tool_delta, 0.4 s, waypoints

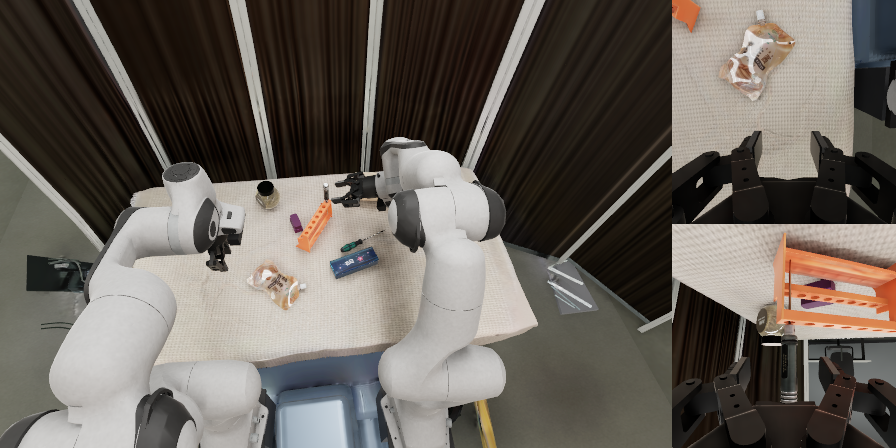R -2 1002 822, -89 41 17, -18 1 -98, 62. L -300 865 486, 1 100 -3, 1 -3 -100, 44. Camera 1158, 0 82 57, 100 1 0

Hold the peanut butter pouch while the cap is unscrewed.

R501523465496503501478 L525473571493501521456
